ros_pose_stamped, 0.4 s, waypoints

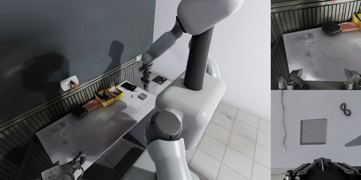R 435 -291 58, 0 -1 -100, 100 -2 0, 5. L 285 456 205, 73 -31 -61, -37 -93 3, 89. Camera -103 470 796, 51 -59 -63, -76 -66 1
right_pose: {position: {x: 0.4349, y: -0.2911, z: 0.0580}, orientation: {x: 0.715, y: 0.699, z: -0.001, w: 0.004}}
right_gripper: {position: 0.0055}
left_pose: {position: {x: 0.2855, y: 0.4555, z: 0.2049}, orientation: {x: 0.882, y: -0.162, z: 0.432, w: 0.096}}
left_gripper: {position: 0.0894}

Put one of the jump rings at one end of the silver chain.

right_pose: {position: {x: 0.3450, y: -0.2990, z: 0.0375}, orientation: {x: 0.697, y: 0.717, z: -0.003, w: -0.001}}
right_gripper: {position: 0.0000}
